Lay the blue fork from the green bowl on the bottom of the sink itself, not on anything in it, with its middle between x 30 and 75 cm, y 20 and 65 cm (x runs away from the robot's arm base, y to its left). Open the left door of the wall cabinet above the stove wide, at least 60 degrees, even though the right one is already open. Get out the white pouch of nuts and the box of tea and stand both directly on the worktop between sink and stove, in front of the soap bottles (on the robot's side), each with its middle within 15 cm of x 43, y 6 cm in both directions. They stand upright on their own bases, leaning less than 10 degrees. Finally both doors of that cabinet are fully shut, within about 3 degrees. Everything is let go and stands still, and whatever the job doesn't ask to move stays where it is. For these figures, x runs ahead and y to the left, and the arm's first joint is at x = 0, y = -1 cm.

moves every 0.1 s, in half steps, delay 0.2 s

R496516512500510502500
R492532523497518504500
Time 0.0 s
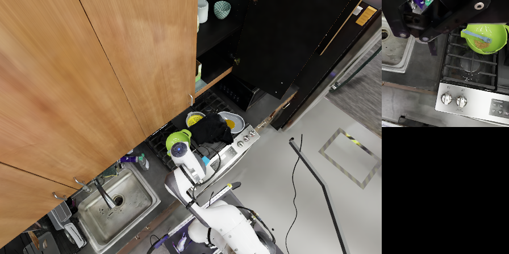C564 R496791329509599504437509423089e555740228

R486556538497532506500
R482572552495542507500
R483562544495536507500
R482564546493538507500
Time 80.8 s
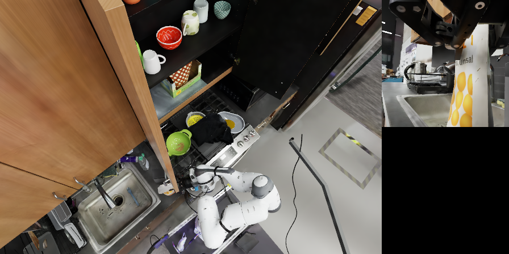C564 R461881318406528482520505402032e596783292

R495522503e504530511
R493516505500500502540
R489512506500502502540
R489512508500502502540
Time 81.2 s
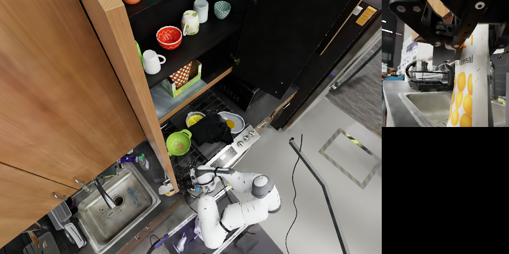C564 R462883318406529482521505402032e596783292

R491512509500502502532
R494514509500502502522
R497514506498502500513
R497512504
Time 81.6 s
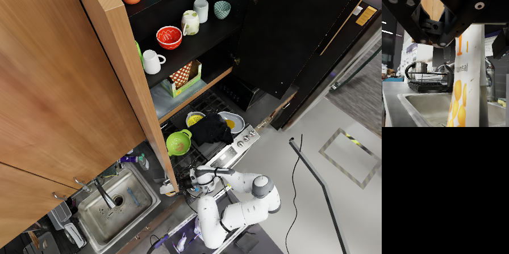C564 R461883318406528482520506402063e597785292

R498508500
R500504498
hold
R502500498
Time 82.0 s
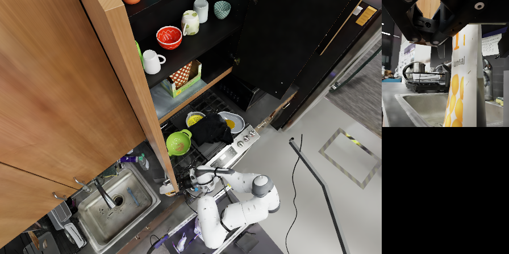C564 R460884319405527483519505402072e597787293

R504500499
R504500499
R504500499
R504500499
R504500499
R504500499
R504500499
R530492505500498498518
R555486511498496498518
R578472517496494497515
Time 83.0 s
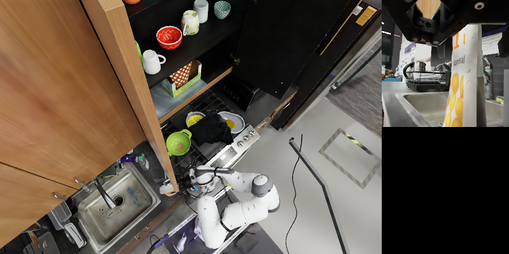C564 R460885319406528483519505402073e597786293

R596460522497492495505
R602452522497492493500
R581460513497492493500
R578438521497494491500
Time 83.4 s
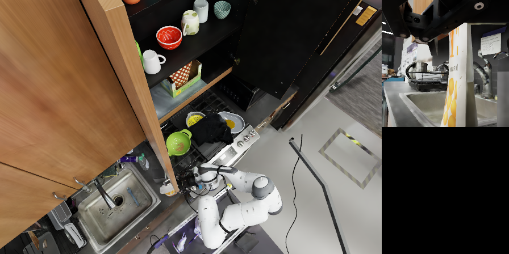C564 R469882322406529481521504402089e596778288

R576412532498496489500
R573382548500498488500
R572366556500502486500
R568362556501504484500
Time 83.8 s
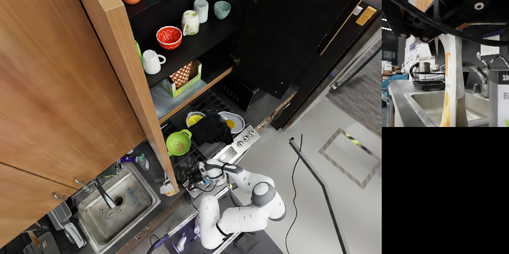C564 R480873328408533478524502403089e591765279

R562362557499506484500
R558360556500506486500
R555356560500508486500
R552348557502508490500
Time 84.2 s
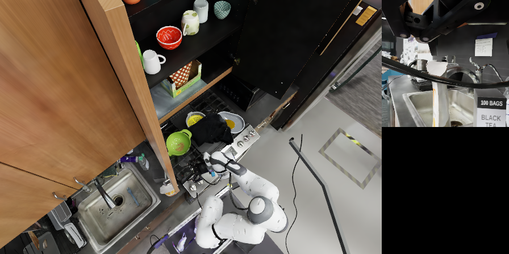C564 R489854337411542480523501403089e583751264

R548340554501508492500
R544332543503508494500
R537324536503508496500
R533318523505508497500
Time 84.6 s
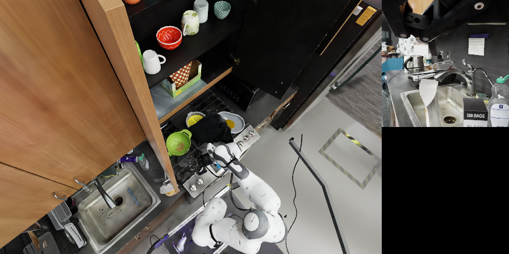C564 R496834345416550482520500402089e576745253

R524362512504506501500
R524362504504506503500
R519356493504506503500
R519334485504506501500
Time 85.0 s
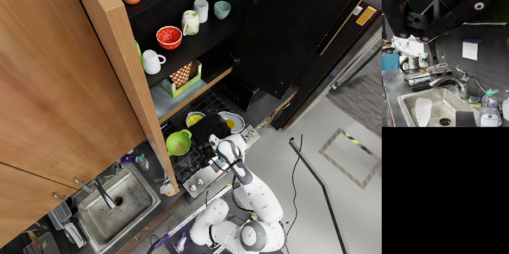C564 R499813349418555485517499401089e573745245

R516318474504506501500
R516360476504504503500
R513360470503504505500e492514452
R510356465501504504500e489512458
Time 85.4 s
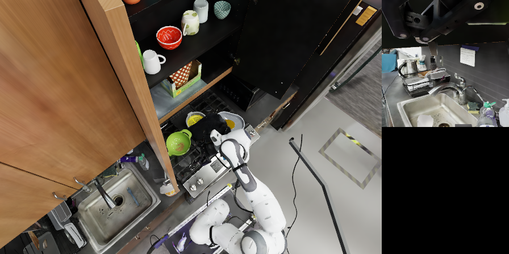C564 R500794348419557488515499401089e573747238

R507336459501506504500
R505322454504506503500
R508364465503504505500
R510364463503504505500
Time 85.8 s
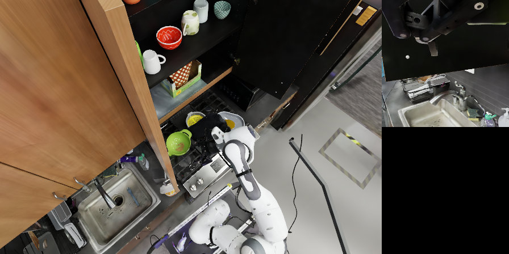C564 R500776343420559489513499401089e572748234

R508358461
R507336457501504504500
R506320452
R506362462
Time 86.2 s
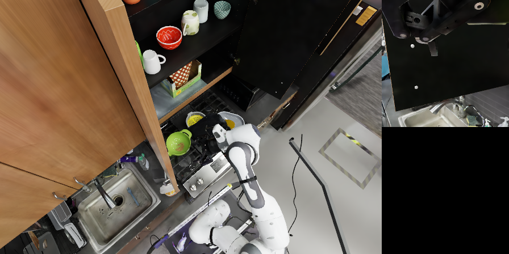C564 R499758339420559492510499401089e571749231

R506362462502502500500
R502358460
R499338453502502502500
R489328440502504502500
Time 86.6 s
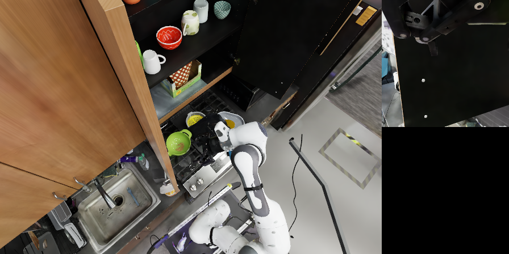C564 R499739333420560494507500400089e570748231

R483328428501508504500
R476340411503510507500
R470352398503514509500
R466368385502516511500
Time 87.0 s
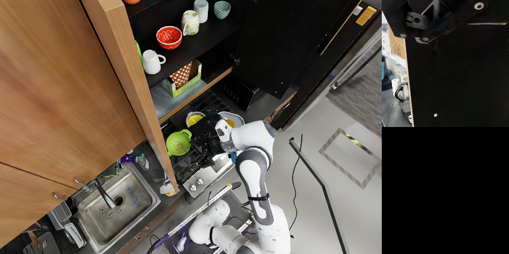C564 R496718325420560498503500400089e567745232

R463378377502518512500
R480414408502514511500
R495444442503510509500
R506466475503504509500
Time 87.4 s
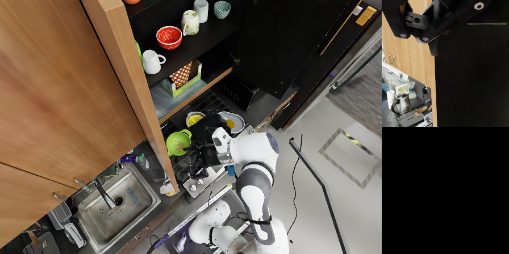C564 R489700310418558503496500400089e564745228

R508476489503502509500
R508478491503500509500
R506478491503500507500
R507480493503500507500
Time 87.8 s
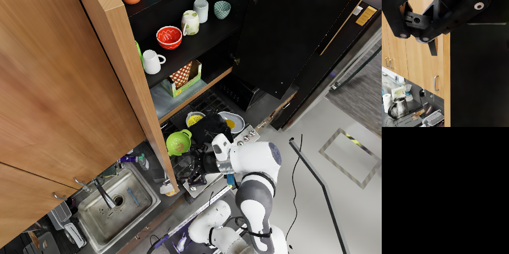C564 R488697306418557506492500400089e563746225

R507484495
R507490497
R504496499
hold
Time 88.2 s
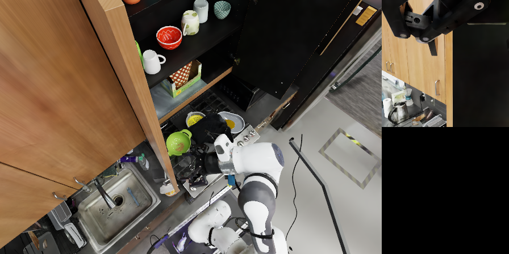C564 R489695305417555506492500400089e563746224

hold
hold
hold
hold
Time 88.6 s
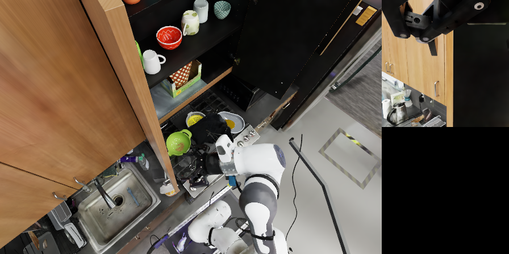C564 R489694305416554507492500400089e562747224

hold
hold
hold
hold
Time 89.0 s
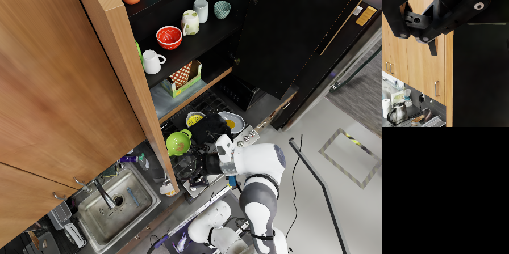C564 R489694305416554507492501400089e562747224

R476502496
R455502493
R433502487
R417500487
R416500493
R419500499
R435500514498506502500
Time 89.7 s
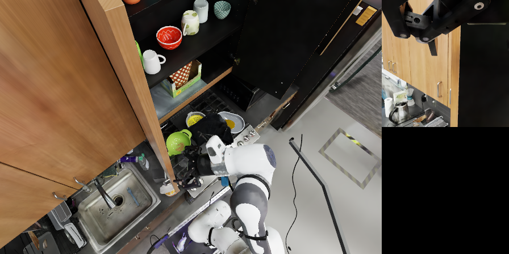C564 R481695303417555505495502400089e561746224

R447500526498506502500
R466498523496506501500
R478496513
R502496511
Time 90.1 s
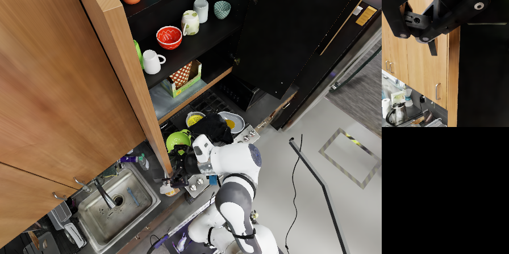C564 R472695305417555506494502400089e558744224

R520494511500506502500
R538494518501508504500
R549496522501508504500
R560500528502510502500
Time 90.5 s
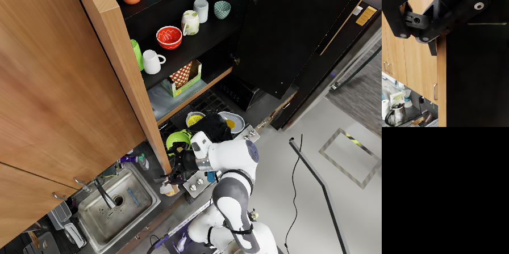C564 R472696308417555506493500400089e558743225

R568504533502512502500
R575510540502516500500
R582514546502518500500
R585518552502518498500
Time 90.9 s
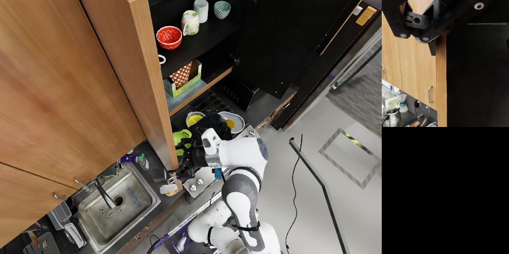C564 R479695313415552509489500401089e559744225

R584522556504520499500
R573522550502518498500
R568520556502518498500e512508498
R565520561502518500500e512506502
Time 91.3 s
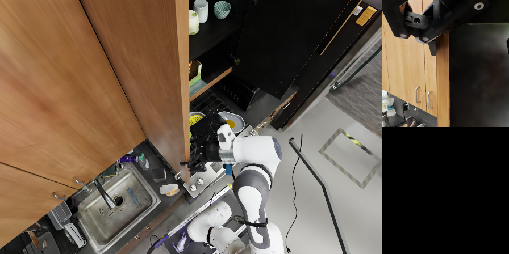C564 R491696321415550516481500402089e560745225

R568518570504518501500
R550516555504514501500
R547516560504514501500
R546516568504516501500
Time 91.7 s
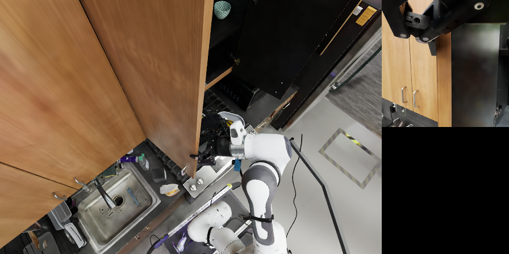C564 R501698329416548523474500404089e560745225

R550518579504518501500
R540516567502516498500
R539518573502516498500
R540518579502518498500
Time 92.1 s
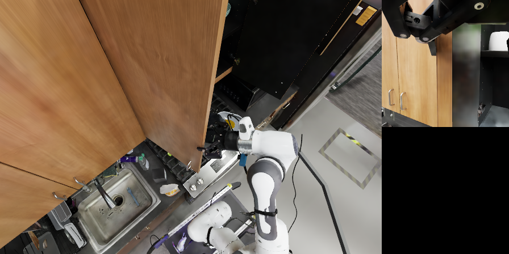C564 R508699337416546529468500405089e561745226

R545518586502520498500
R537516571502516498500
R536516577502518498500
R535516583502518498500
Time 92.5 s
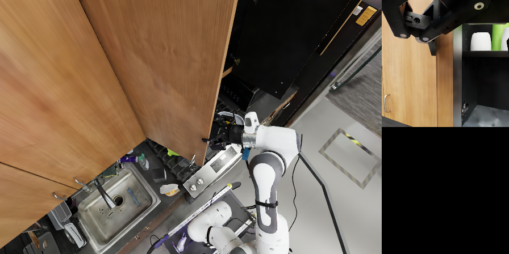C564 R514701347417544535461500408089e561743228

R538516591502520498500
R531514574502516498500
R527516581502518498500
R524514587502518498500
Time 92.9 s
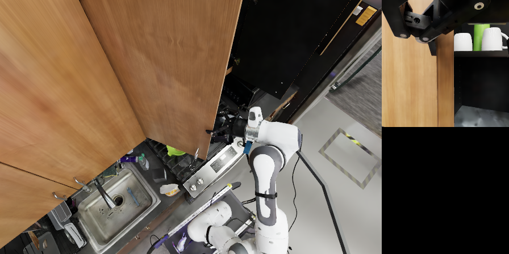C564 R519703357419542542454500411089e560741231

R525514595504520501500
R518512576502516500500
R513512581502516500500
R510510587504516503500
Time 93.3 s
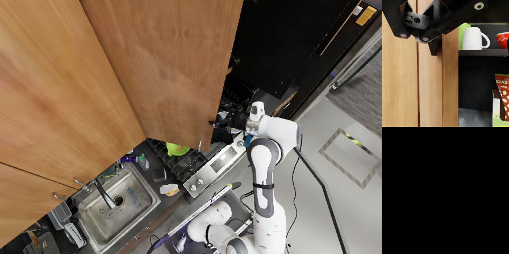C564 R524705369423541549446500416089e558739234

R509510595506518503500
R504508578504514503500
R499510583504514503500
R494508586503514505500
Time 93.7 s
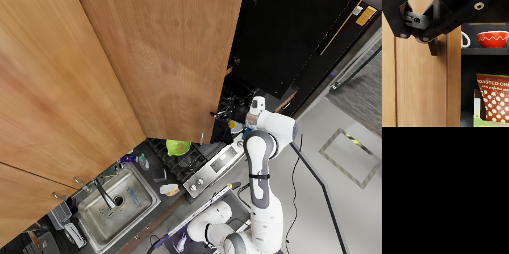C564 R527707380428540556439501421089e556737238

R493508596505516507500
R490506577505512505500
R485508583506512503500
R480508586505514505500
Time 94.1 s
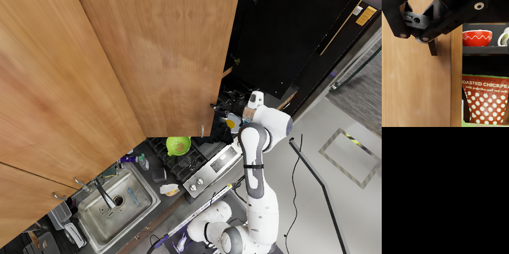C564 R529709392432538563432501426089e554734243

R479506594505516505500
R478506575503512505500
R473508579504512503500
R468504584506514503500
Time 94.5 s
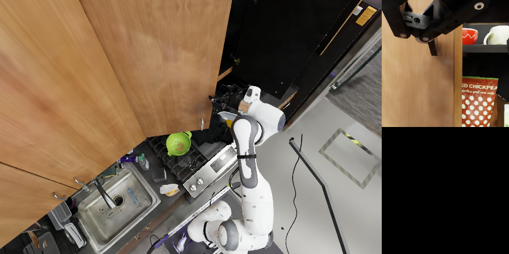C564 R528711404437536569426501432089e551732249

R465500592507518505500
R468498574506512503500
R463500577506514503500
R459498580508514503500
